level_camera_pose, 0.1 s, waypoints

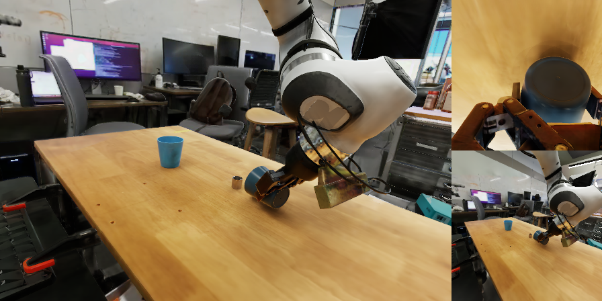R 123 266 530, -34 80 49, -82 0 -58, 67. Camera 298, 2 31 95, 100 -8 0
R531566382466580549418500442067

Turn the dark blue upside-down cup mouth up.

R531567382465579550418500443087
